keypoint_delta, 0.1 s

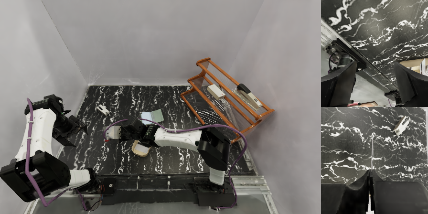R -203 653 343, -80 50 32, 0 -54 84, 1. L -403 632 292, -9 99 6, 51 -1 86, 68. Camera 812, 1 79 62, 100 -1 0

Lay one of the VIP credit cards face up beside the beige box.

R491504508500501498504513494 L498503498497499506492498499
